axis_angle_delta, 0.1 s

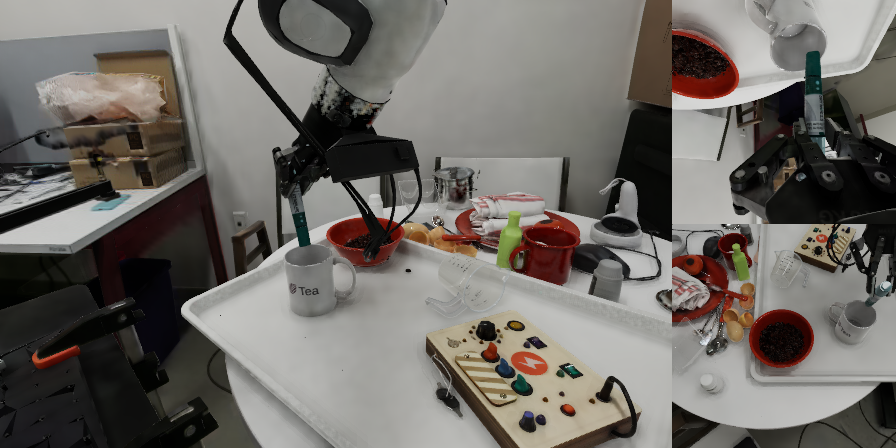R 483 123 214, -8 65 -76, -99 3 13, 23. Camera 155 -369 396, 59 71 -39, 75 -66 -7

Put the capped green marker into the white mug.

position: -0.3 -0.1 -0.7; rotation: 0.35 -0.68 0.65 10.1; gripper: 0.0
